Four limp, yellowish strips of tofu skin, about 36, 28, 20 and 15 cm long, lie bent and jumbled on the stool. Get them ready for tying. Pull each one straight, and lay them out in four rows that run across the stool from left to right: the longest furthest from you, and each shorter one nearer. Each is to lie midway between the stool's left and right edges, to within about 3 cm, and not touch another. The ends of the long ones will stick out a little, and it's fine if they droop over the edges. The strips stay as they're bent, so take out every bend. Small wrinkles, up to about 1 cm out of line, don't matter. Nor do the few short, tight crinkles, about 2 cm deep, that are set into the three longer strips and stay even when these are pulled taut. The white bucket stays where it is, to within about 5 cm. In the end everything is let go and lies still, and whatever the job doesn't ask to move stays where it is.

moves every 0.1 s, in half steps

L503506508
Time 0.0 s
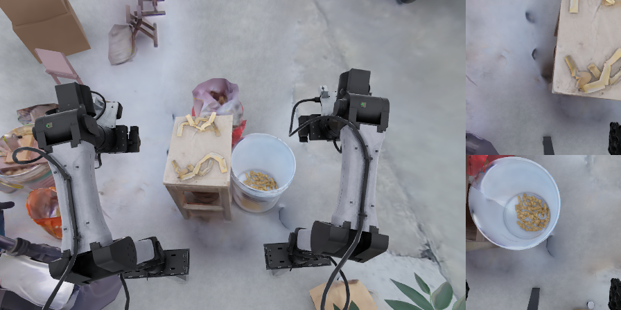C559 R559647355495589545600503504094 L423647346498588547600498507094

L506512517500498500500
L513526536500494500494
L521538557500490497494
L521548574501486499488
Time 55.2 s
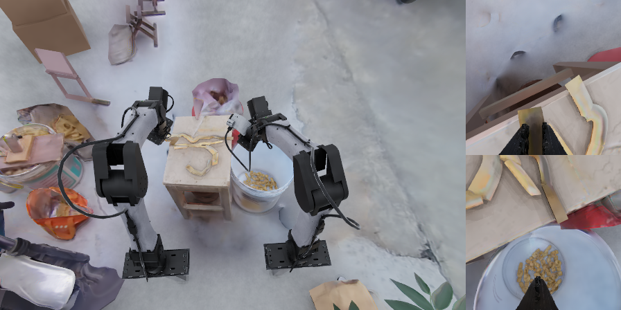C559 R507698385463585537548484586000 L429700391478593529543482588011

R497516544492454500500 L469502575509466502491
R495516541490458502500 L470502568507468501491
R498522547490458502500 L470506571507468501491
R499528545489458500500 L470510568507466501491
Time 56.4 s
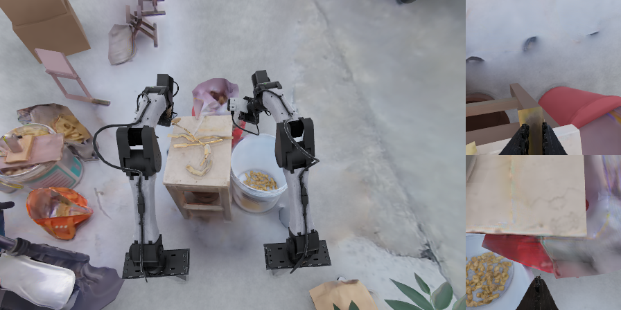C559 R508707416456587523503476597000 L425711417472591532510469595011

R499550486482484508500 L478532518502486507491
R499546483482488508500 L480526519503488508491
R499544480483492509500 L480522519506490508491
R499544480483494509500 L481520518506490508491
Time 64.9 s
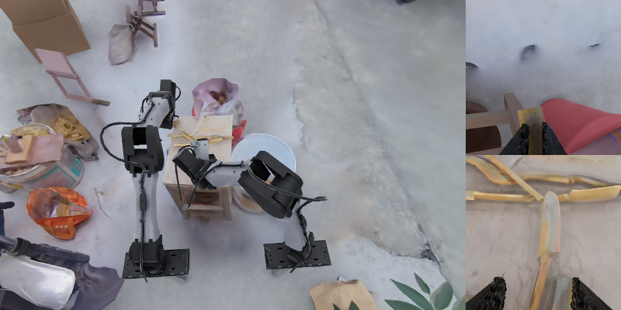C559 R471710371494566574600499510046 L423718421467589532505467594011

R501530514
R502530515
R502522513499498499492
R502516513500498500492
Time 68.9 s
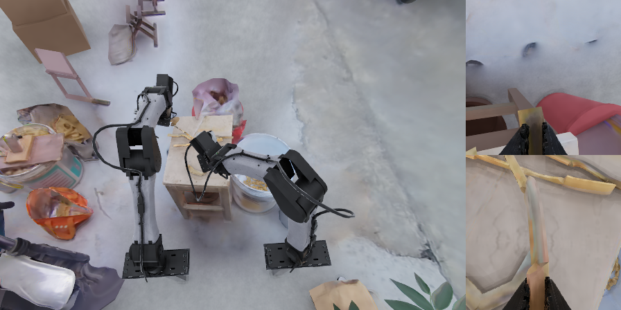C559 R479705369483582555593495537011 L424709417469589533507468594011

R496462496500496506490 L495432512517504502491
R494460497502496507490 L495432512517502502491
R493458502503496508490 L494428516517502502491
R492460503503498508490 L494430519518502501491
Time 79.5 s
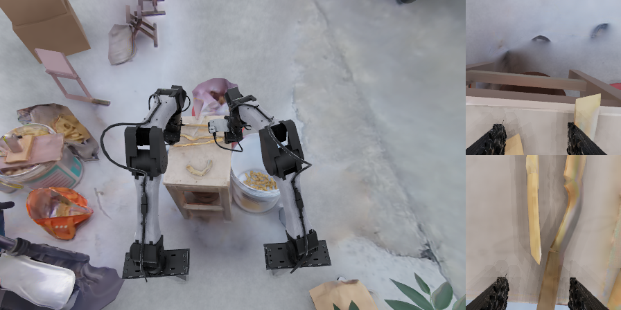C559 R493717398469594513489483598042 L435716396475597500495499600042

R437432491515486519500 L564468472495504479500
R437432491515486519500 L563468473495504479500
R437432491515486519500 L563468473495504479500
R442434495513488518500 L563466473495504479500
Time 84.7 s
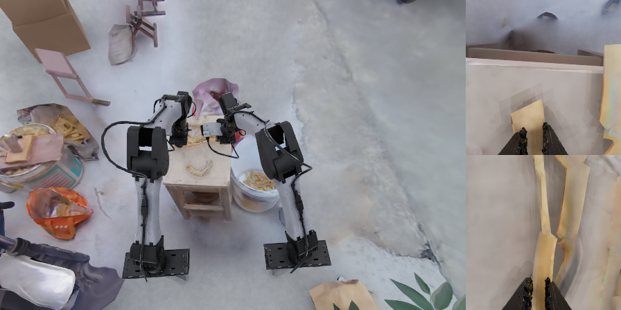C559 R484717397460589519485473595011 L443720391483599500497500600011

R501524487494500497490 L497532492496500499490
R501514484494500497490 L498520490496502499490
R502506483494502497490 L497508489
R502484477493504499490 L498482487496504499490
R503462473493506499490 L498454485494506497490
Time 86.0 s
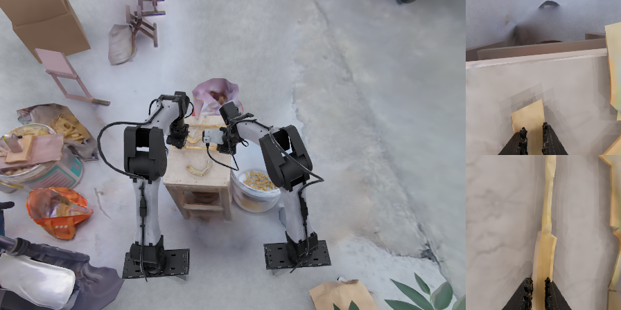C559 R485717386459589518501481598011 L444719389489599498514504599011

R510488501503510506490 L483482498506506500490
R511492497502508504490 L482480499506504500490
R511498497502506504490 L482484499
R511502497500506503490 L482490499
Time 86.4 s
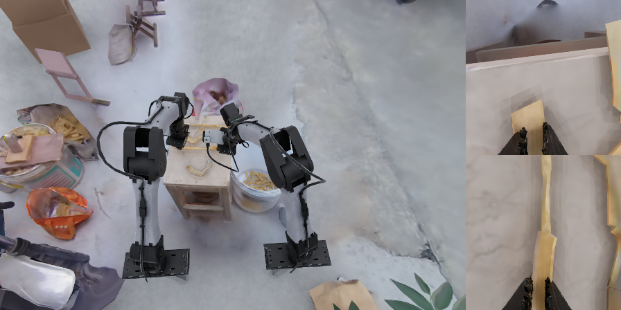C559 R485717386458588520503479598011 L444720389489599499517503599011

R511502497 L482488499
R511502497 L482488499
R511502497 L482488499
R511502497 L482488499
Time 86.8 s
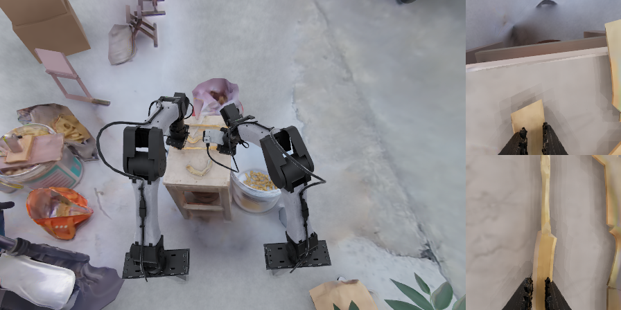C559 R485717386457588521504479598011 L444720389489599499517502598011

R513502495 L482488499
R513502495 L482488499
R513502495 L482488499
R511502497 L482488499
R511496497497502500514 L483486498503500500514
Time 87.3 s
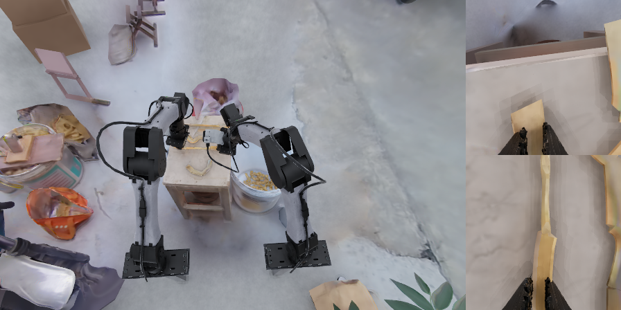C559 R485717386457588521504479598012 L444720389489599500517502598012

R510492495497502500505 L483482498503500500505
R510482495497504500521 L484478499503500500520
R508472497497504500513 L494472497501502501513
R507462498499504501512 L504468496501504501513
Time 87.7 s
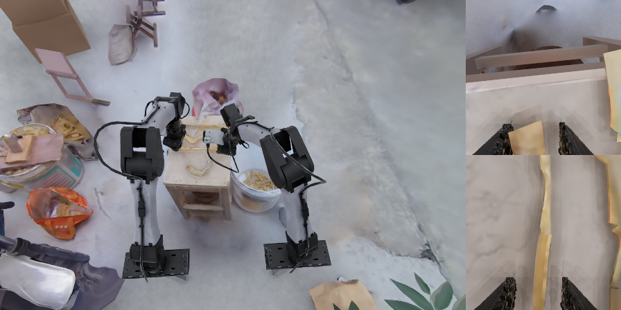C559 R486718385458588520504480598033 L441720390489599500515502599033

R507452501 L508462494
R506432505 L510448495
R505414510504502504500 L510432495
R502396513507498504500 L510416493501504496500
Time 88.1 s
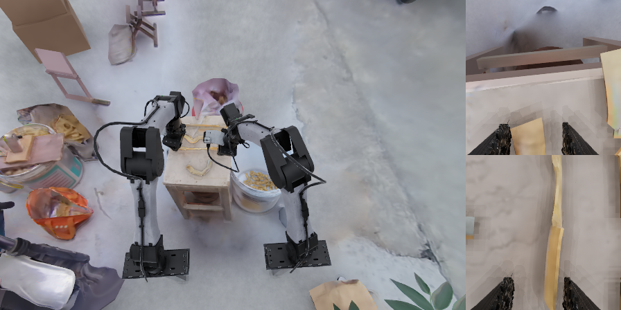C559 R486716384459590517504484599035 L441718390488599500516502599036

R500386511507492504500 L511406491501506496500
R499400501507480501500 L516414480498512490500
R498416493506468500500 L523422472498518485500
R495440482503456497505 L530436459496522478500
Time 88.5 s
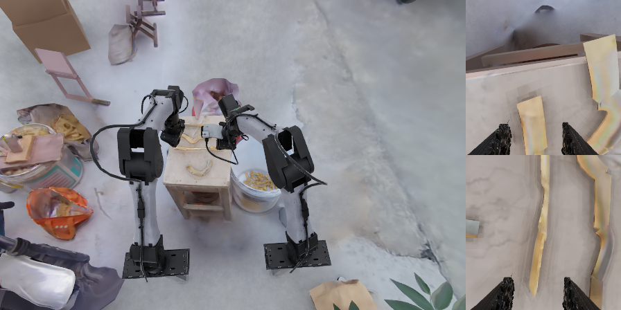C559 R485708385460590515497483598036 L441711390490600501520501598036

R489460474498448496505 L535448450495524473500
R483478465494444495506 L539460438490526472505
R481496458491442492500 L543470433489526471505
R478500447490440491506 L547472432490526469500
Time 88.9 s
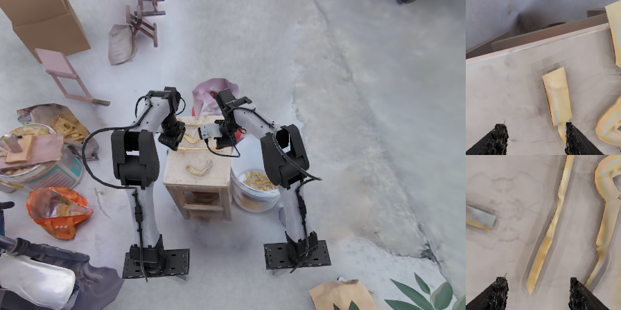C559 R484707384462592505474484595044 L444709383500600497530503595040

R472490444491438492500 L548470433490526469500
R472484444494438492500 L549468439493526469500
R477482449494440492500 L547468443493526469500
R490484458493456493500 L538472456496520475500
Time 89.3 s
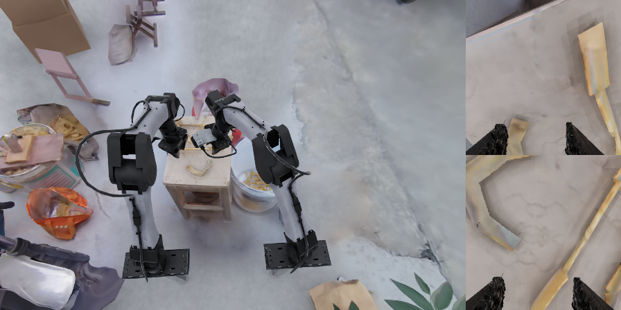C559 R479707379466594495451486586047 L448709375508599492540504592040

R494492462494458492500 L537478460495520476500
R500498465494460492500 L532484462495518476500
R500498470495462490500 L533484465495516479500
R502502472497466492500 L529484472495514479500
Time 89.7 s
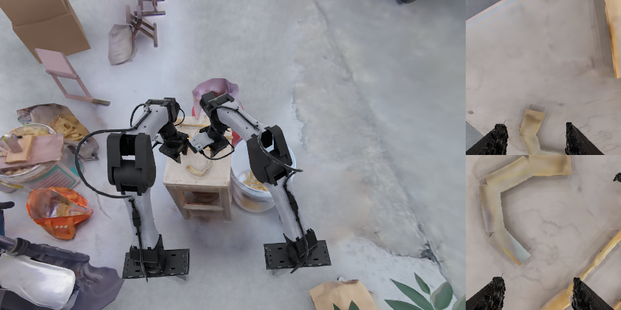C559 R476708376471595488434489575047 L450711370515598487548505588040

R506502476497470492500 L527484479499512480500
R509502481498472490500 L525486479498512482500
R508502486500474492500 L523490478498510482500
R508498486498478493500 L522486485499508483500
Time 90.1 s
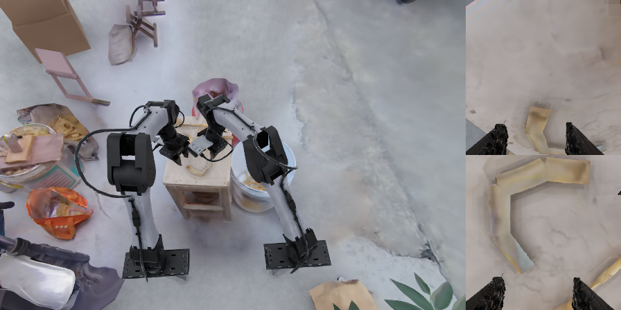C559 R476711374475596485426491567047 L451712368518597484552504585040

R509498484498480493500 L522488488498508485500
R508498486498480493500 L521490489498508485500
R509494487498484493500 L521490489498506487500
R509492487497488494500 L521490489498504487500
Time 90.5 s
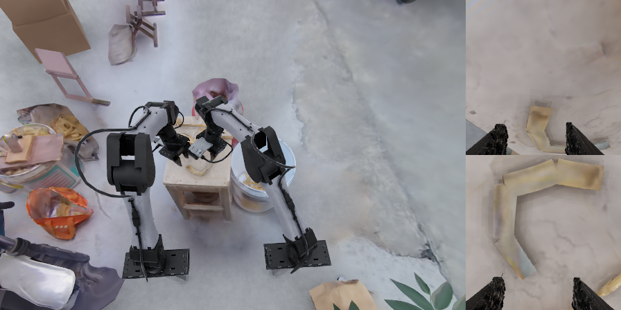C559 R475712374477596484422492562047 L452713368520597484555503584040

R511488488498492496500 L519490488497502489500
R509486490497494497500 L519490488497502489500
R509486490497494497500 L518490489497502489500
R509486490497494497500 L518490489497502489500
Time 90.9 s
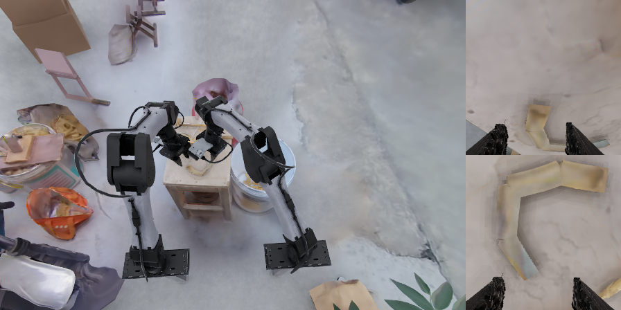C559 R476712373478596483421493561047 L452713368522596484555502583040

R508488491 L515490489497502492500
R507490495 L509492490497500494500
R506492497 L507492490
R503494500 L504494490
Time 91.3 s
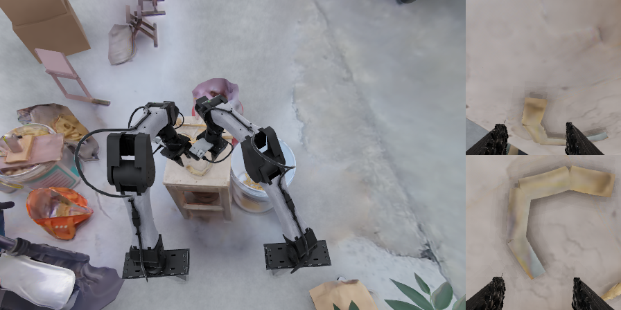C559 R477711372479596481420494559047 L454712368525595483555500583040

R501496501 L501492493
R500496503 L500492494
R500496503 L500492497
L500494500
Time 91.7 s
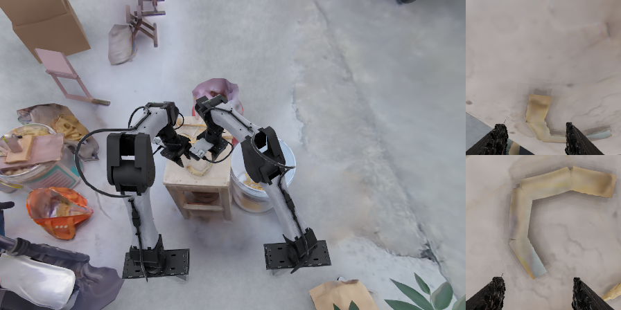C559 R477711372479596481420494559047 L454712367525595482555502583040

L499494501
L499496501
hold
hold
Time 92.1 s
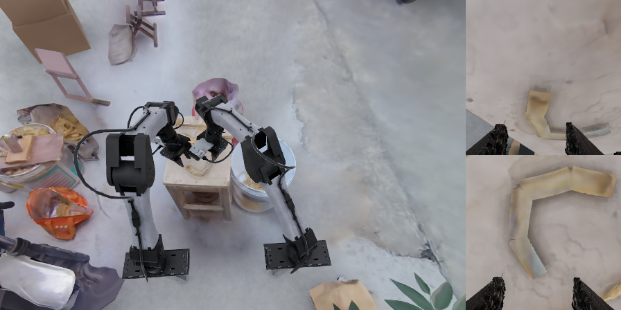C559 R477711372479596481420494559047 L454711367525595482555501583040

hold
hold
R501502499 L500506500500500500505
R501506493 L501510496500500500505
R504520487 L504522493
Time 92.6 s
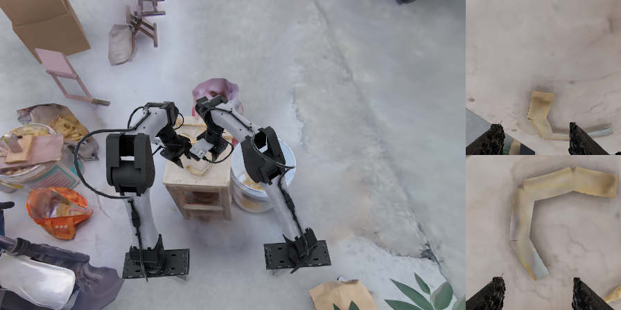C559 R477712372480596481420495559047 L454712366525595482555502583044

R504530484 L507532493
R498530493506500503500 L507540501
R489522503510500507500 L509544511508500500500
R483518509513500509500 L509544517510500501500
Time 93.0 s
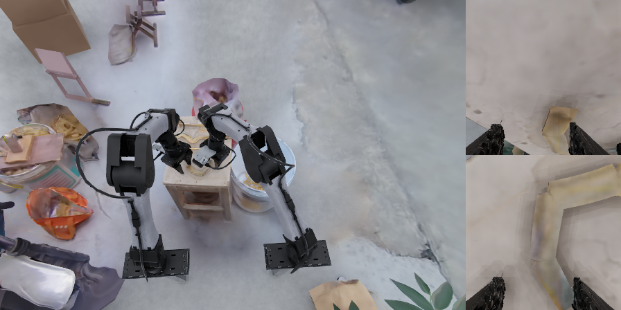C559 R480719368483596477420500559047 L454717362525595479555504583044

R482520508512500508500 L512544519510500501500
R483524506510500507500 L511538518508500500500
R483528506509500505500 L511542518507500501500
R483528506507500504500 L511540518
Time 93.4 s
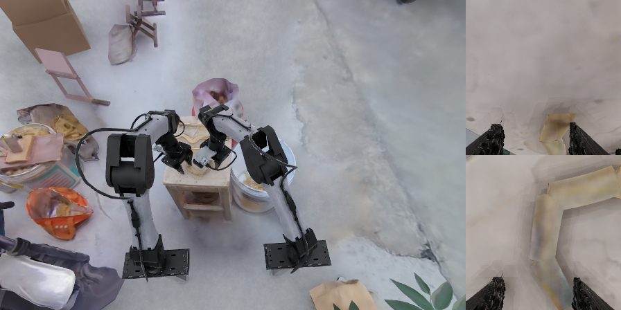C559 R480719368481596479420497559047 L455718363526595482555501584044

R483528506507500504500 L511540515
R485528505504500504490 L506536511501500501489
R485530505504500504490 L503532508500500503489
R485530505506500503482 L503530508500500503483
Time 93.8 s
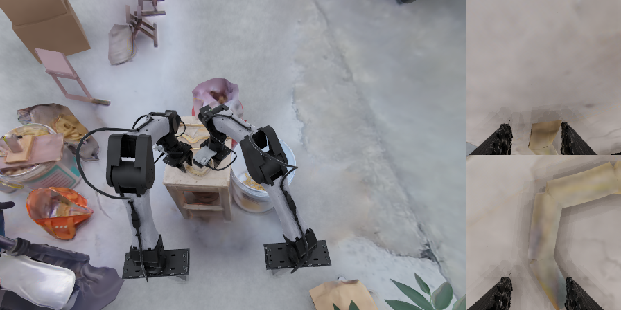C559 R480719368481596479420497559035 L455719364526595484555499584032

R485530505504500504488 L503532506497500503489
R485530505504500504482 L503530503497500503484
R483530506504500504488 L500526500497500503489
R483530506504500504487 L501522501499502501488
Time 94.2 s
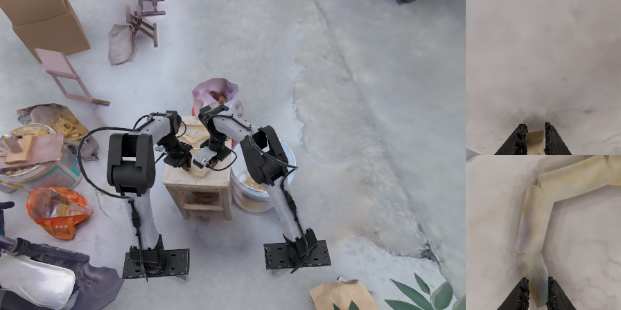C559 R480719368481596479420497560013 L455720364526595484554500584013

R482528508507500504493 L500522503499502501493
R482528508504500504489 L500522503499502501489
R481528509506500505491 L501522501499502501491
R479522511504502504493 L500516503499502501492
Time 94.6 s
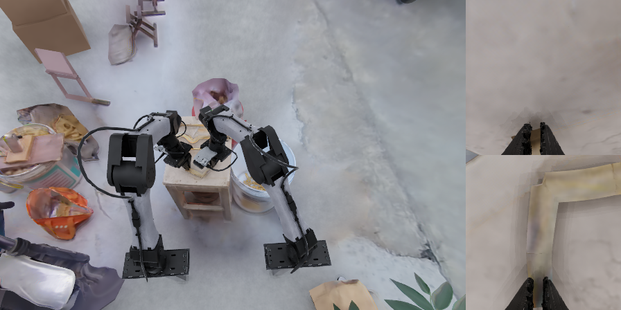C559 R480719368482596479420498560009 L455720364526595484554499584009

R481516512504502504493 L499510504499500501493
R481492515504508504493 L495488509499498501493
R481470521504514504493 L493466513499494501493
R483448525504526504493 L487442520499490501493
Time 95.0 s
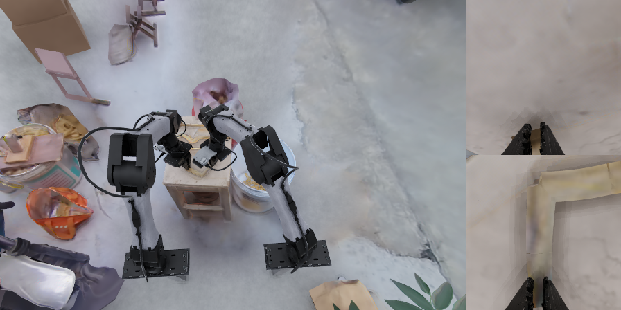C559 R479718369481596481422497562009 L455719366525596484554500584009

R486428527503536503493 L482422522499486501493
R496432519500548500493 L480426519496480499493
R505436513497554500493 L479436511494476497493
R512448508496560499493 L478456507493472496493
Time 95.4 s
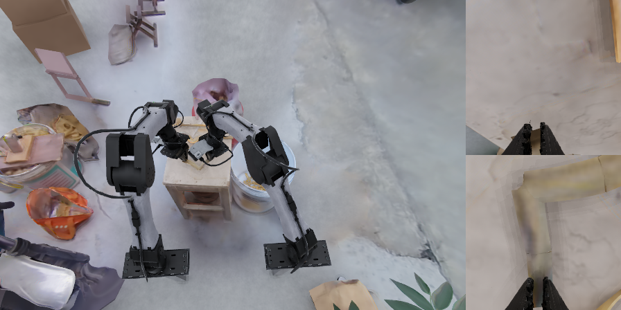C559 R477714372479597485432496574009 L453712370524596487549499587009

R513450509497562500493 L478468507494472495493
R510458509499564501493 L481476509496472496493
R506464514501564501493 L481480515496472496493
R506470517503566503493 L484484518498472496493
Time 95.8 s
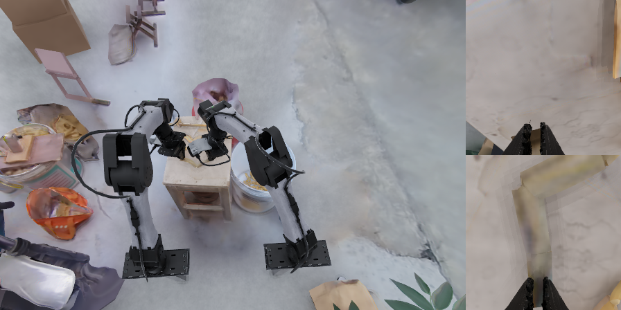C559 R478713371477597487455501589009 L451711371525596488539501592009

R506472520506566503493 L482488519498470496493
R508476518506566503493 L481494518498470496493
R509478519507564504493 L478500521501470496493
R509482519507562504493 L478506521503472497493
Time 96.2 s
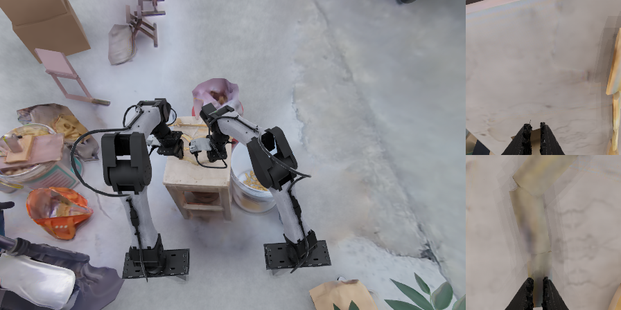C559 R479715370475597493485504599009 L449711373528596490526502597009

R511486518509558502493 L477512516503474497493
R509482519507544501493 L479510511501480499493
R508484521510532501493 L481510509501484499493
R506484520510522501493 L481510509501488499493
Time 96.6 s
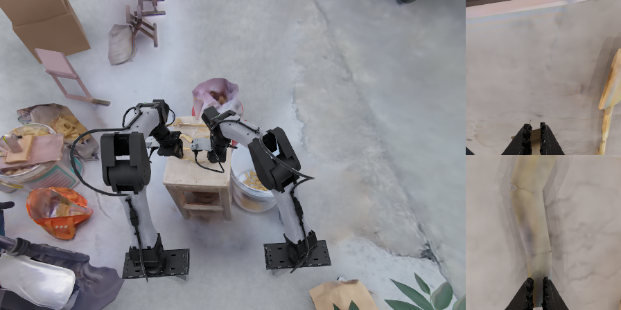C559 R480717370474596497504504600009 L449713374529595493518501598009

R508488515508518500493 L482514505501490499493
R508484512508516500493 L483514503501492499493
R506484514508512500493 L482514505501492499493
R506488514508508500493 L483512506501494499493
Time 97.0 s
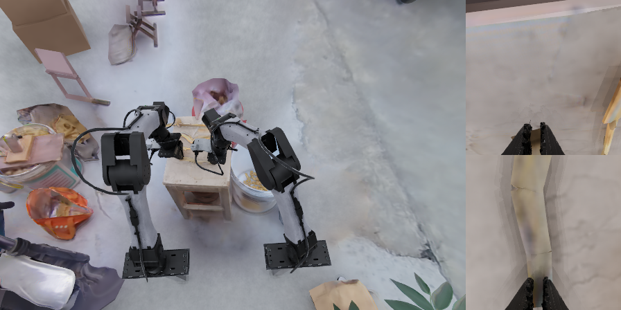C559 R480719370474597498509504600009 L449716374529595494517502599009

R506482514510506501493 L483508506500494500493
R506482514510506501493 L485504505
R508480512508506500493 L486500503
R508480512507506501493 L486498503
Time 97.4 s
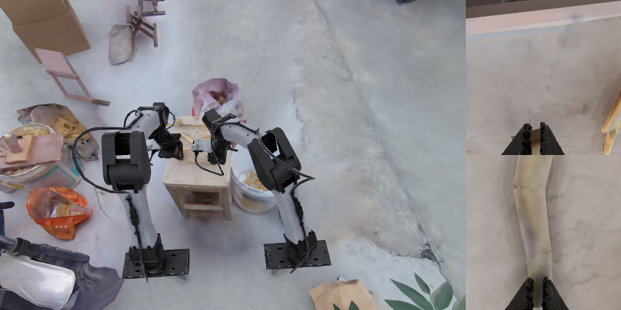C559 R480719370474596499509504600009 L448717374529595494516502599009

R508480512507506501493 L486496503
R508480512507506498493 L487496502
R507482510506504500493 L487498502
R507484507 L490498502
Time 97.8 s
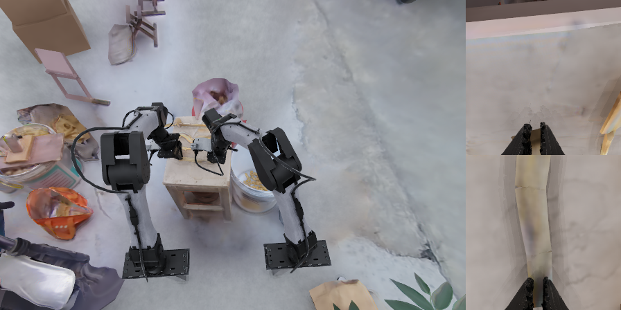C559 R480718371473596501510502599009 L447717374530595494514502599009

R507486504 L493498502
R506494500 L494498500
R507500498 L496498502
R507502498 L496498502
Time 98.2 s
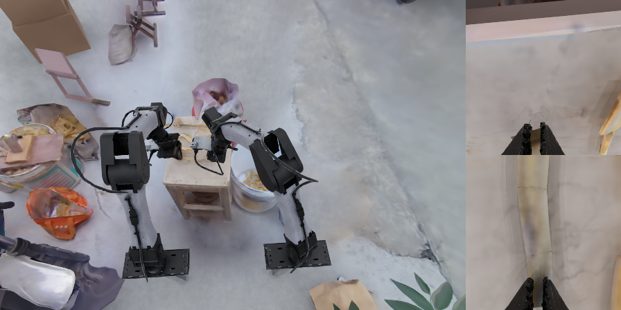C559 R480717372472596503511500599009 L447717374531595494514502599009

R506502497 L496498502
R506502497 L496498502
R506502497 L496498502
R506502497 L496498502
R506502497 L496498502
R506502497 L496498502
R506502497
R504502498
R504502498
R504502498
R504502498
R504502498
R504502498
R504504498 L497504497
R504506498 L499506499
R503512497 L499510499
R503516497 L499514499
R501518499500500497505 L499516499501500501506
R501520499 L499516499
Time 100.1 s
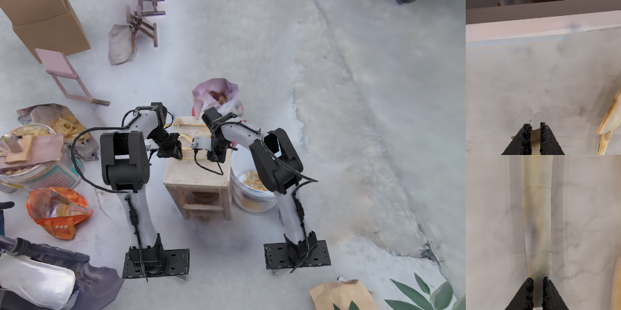C559 R480717372472596503511500599009 L447717375531595494514501599009

R501520499500500497514 L501516499501500501514
R500518497499500499513 L501516499501500501513
R496516499497500500523 L506514497500500500523
R478508504500500508515 L524510495500502492515
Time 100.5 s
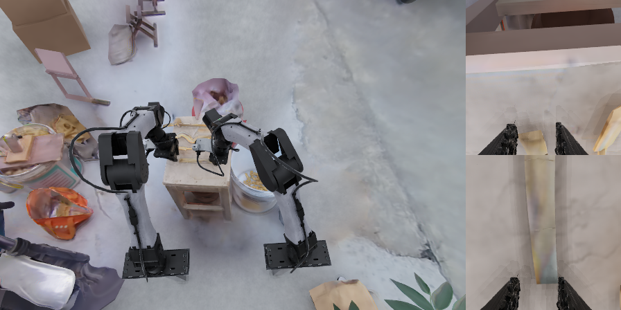C559 R483718371479598503512500599032 L443718375525597495512502599031

R472502507500498511508 L535504494500504489509
R472496507500498511500 L538500494499504486500
R476480505500498511500 L535482494501504487500
R478462504502498513500 L532464492501504487500
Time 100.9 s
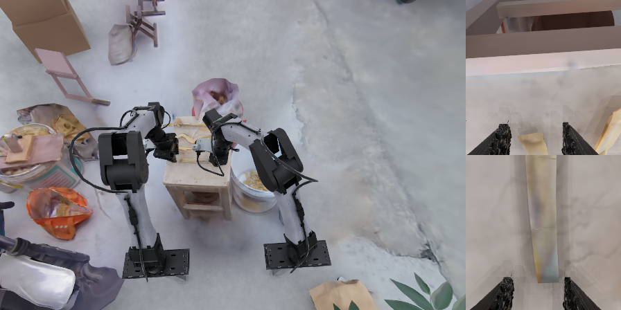C559 R484718370479598502512501599036 L442718375524597495513502599036

R490436496505498513500 L519440485507506490500
R498410493508498515500 L505416480512508492500
R514400485513498518500 L485406469520512494500
R529408475513498518500 L473404459525516496500
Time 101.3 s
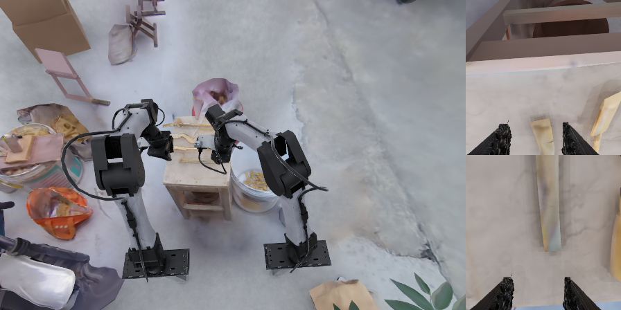C559 R487709368478597505513498599036 L437710374522598499512498599036

R527438471511496515500 L483428457521518495500
R528458469508494515500 L481452450517520497500
R528470469508492515500 L482468451517522497500
R527470471509492517500 L483472454517522497500
